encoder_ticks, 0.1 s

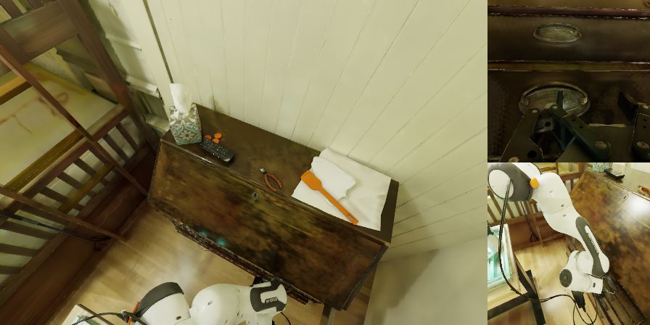R joints -32 72 -11 -89 114 148 -138, 496 -415 -194, 58 -1 -82, 5 100 2, 76. Camera 425 -304 1021, 47 20 -86, 39 -92 0
1685,2863,1920,1036,3348,3728,481,76

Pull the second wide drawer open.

1691,2877,1918,1061,3359,3751,486,76
